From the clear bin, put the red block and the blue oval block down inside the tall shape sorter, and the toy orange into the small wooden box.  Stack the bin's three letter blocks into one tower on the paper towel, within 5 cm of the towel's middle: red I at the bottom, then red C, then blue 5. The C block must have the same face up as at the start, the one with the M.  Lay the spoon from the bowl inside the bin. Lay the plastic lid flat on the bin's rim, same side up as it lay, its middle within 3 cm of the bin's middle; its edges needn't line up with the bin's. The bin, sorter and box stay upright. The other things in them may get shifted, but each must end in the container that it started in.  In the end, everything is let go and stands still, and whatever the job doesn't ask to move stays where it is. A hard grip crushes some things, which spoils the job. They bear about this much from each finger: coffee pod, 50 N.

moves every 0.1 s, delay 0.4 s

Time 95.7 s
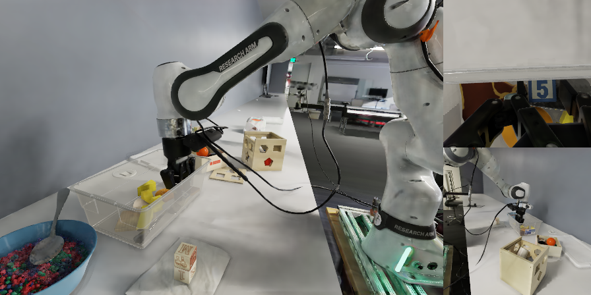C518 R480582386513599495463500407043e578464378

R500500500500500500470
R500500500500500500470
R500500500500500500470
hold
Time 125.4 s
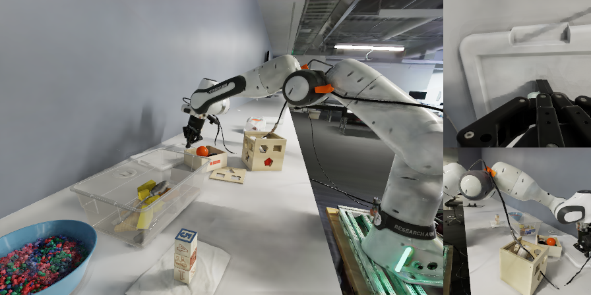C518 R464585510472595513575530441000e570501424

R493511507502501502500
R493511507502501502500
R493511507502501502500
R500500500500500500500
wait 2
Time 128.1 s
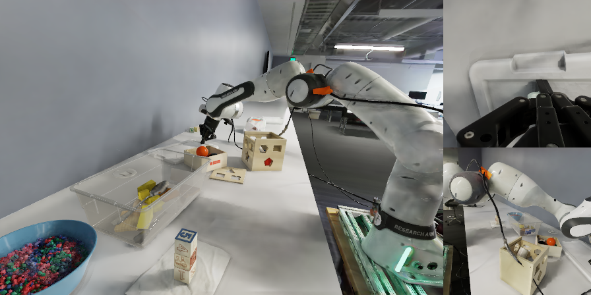C518 R481586537467591524566540436000e577503432

R502511511
R503511511499501502500
R503511510
R504511511
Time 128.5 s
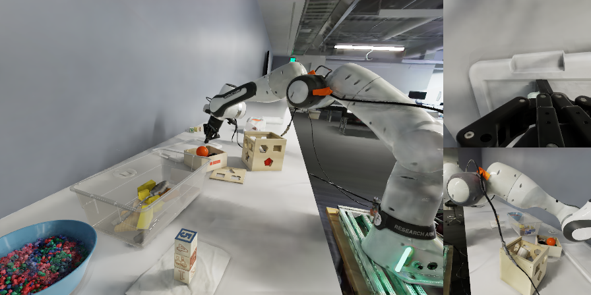C518 R485586542467591525564541435000e579504434

R505511511499501502500
R503511509
R501512507
R499511505
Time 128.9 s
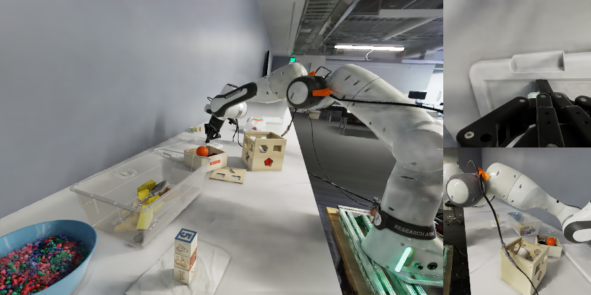C518 R487586544467591526564541435000e580504435

R498511504
R500500500500500500500
hold
hold
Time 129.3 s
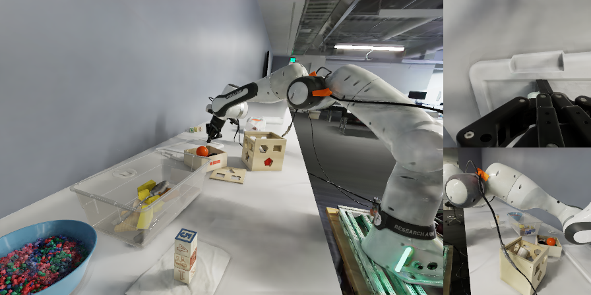C518 R488586545467591526563542435000e580504436

hold
hold
hold
hold
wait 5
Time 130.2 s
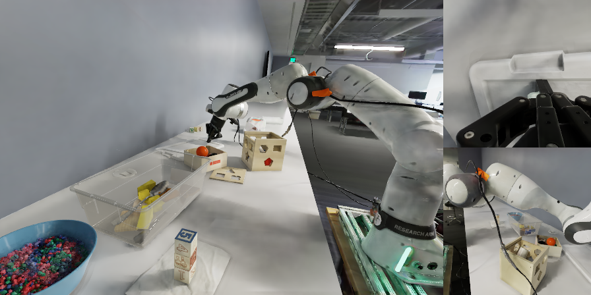C518 R488586546467591526563542435000e580504435

R500493499500500500540
R500485499500500500540
R499471488499498498540
R498460476498497497540
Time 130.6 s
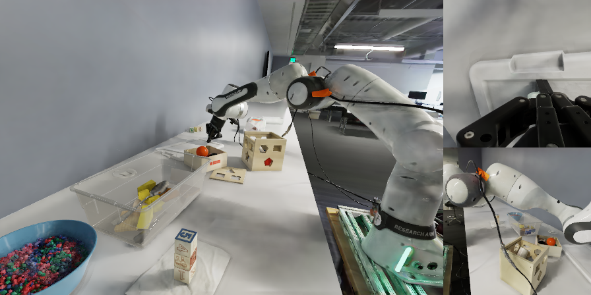C518 R488586546467591526563542435000e580504435

R495456453497494494537
R496457433497492492528
R498467420497490490520
R501477413497490489511
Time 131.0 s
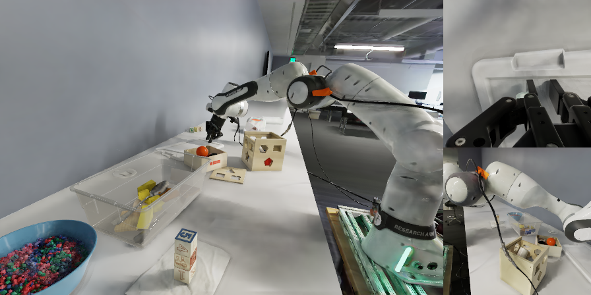C518 R488583545467591526564541435026e580502434

R506492420497492490500
R509503430498494491500
R512516453499496493500
R512524472500498495500
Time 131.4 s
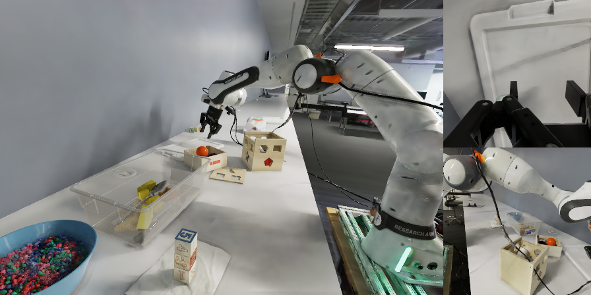C518 R483572529470593520571536439058e580490427

R509522489502500497500
R505517499503501499500
R501507502504501500500
R497500504504501500500
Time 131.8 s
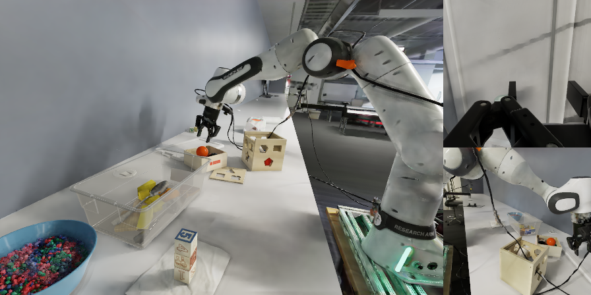C518 R483574508477596513578527444059e580480419

R496497505504501501500
R495495506504501501500
R495495505504501501500
R495496505504501501500
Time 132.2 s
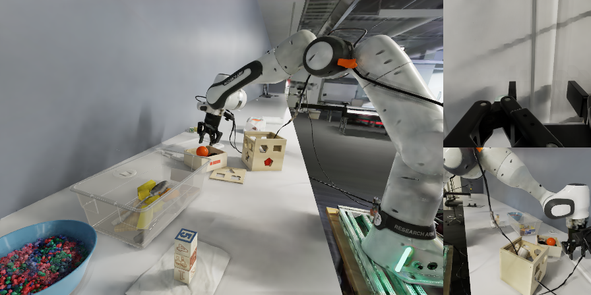C518 R486580505479597511579524444059e580479418

R496497504503501500500
R497498501
R497499499
R498499499
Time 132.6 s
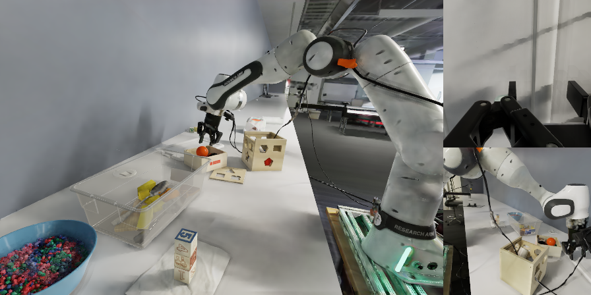C518 R486580506479597513579525444059e580479418

hold
hold
hold
hold
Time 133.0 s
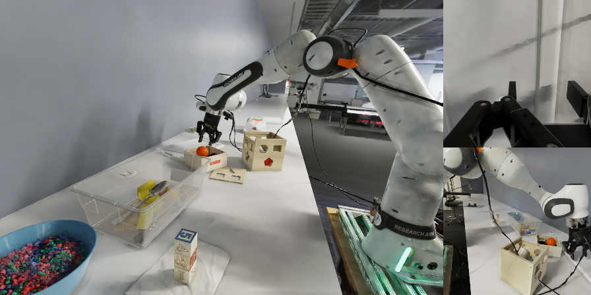C518 R485580507479597515579526444059e580479418

R501503501
R501506501
R501508501
R501511502
R501513502500499501500
R500514503
R500514503
R500514502
